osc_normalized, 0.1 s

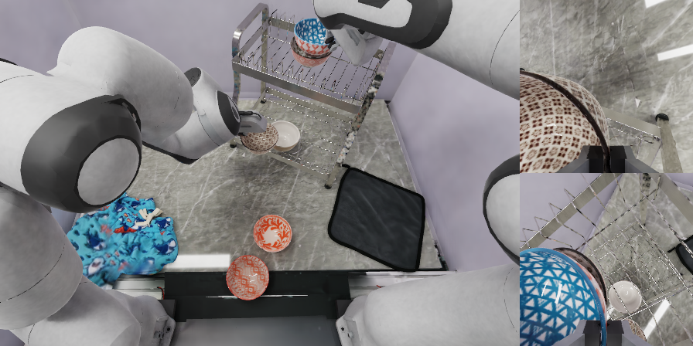R 578 -173 444, 26 14 -96, -83 -48 -29, 4. L 518 50 177, 21 -38 -90, 26 91 -32, 4. Camera -36 6 856, 51 -2 -86, 0 -100 2

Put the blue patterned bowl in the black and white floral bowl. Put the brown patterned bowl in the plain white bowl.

[0.003, -0.002, -0.028, 0.000, 0.000, 0.000, 1.00, 0.030, -0.062, -0.004, -0.017, -0.031, 0.103, 1.00]
